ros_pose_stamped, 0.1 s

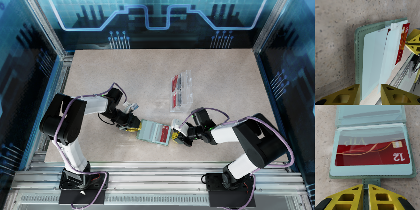R 200 -80 16, 12 74 -66, 98 -21 -6, 4. L 233 92 36, -20 -72 -66, -12 -65 75, 22. Camera -169 -12 933, 51 1 -86, 1 -100 -1
right_pose: {position: {x: 0.2003, y: -0.0797, z: 0.0163}, orientation: {x: -0.717, y: -0.562, z: -0.303, w: 0.281}}
right_gripper: {position: 0.0042}
left_pose: {position: {x: 0.2332, y: 0.0922, z: 0.0365}, orientation: {x: 0.907, y: -0.095, z: -0.067, w: 0.406}}
left_gripper: {position: 0.0224}

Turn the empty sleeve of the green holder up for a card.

right_pose: {position: {x: 0.1992, y: -0.0825, z: 0.0105}, orientation: {x: -0.719, y: -0.564, z: -0.299, w: 0.274}}
right_gripper: {position: 0.0043}
left_pose: {position: {x: 0.2373, y: 0.0781, z: 0.0341}, orientation: {x: 0.904, y: -0.098, z: -0.053, w: 0.412}}
left_gripper: {position: 0.0221}
